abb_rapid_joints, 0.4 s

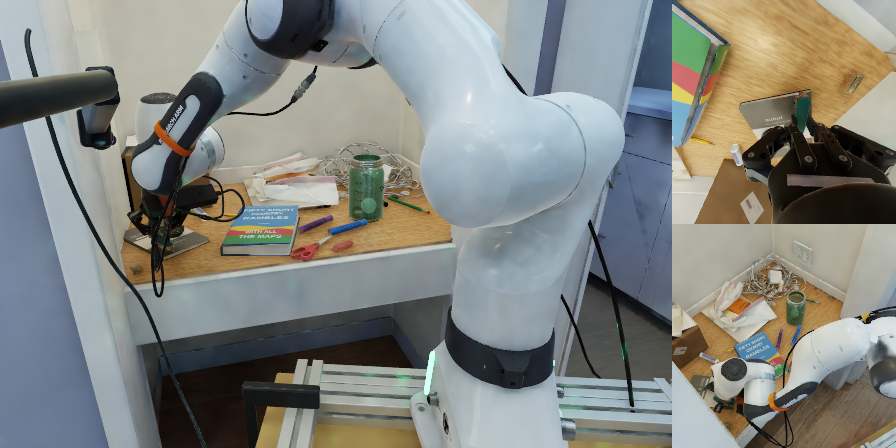R joints 45 54 11 -84 -22 154 23, 458 642 35, 21 23 -95, -72 69 1, 23. Camera -465 144 482, 92 9 -39, 10 -99 0
MoveAbsJ [45.3,54.1,10.7,-84.0,-22.3,154.1,23.5], vmax, fine, tool0;
g_MoveTo 22.7;

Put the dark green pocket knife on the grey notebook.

MoveAbsJ [46.8,55.9,9.1,-81.7,-23.8,155.4,25.4], vmax, fine, tool0;
g_MoveTo 0.0;
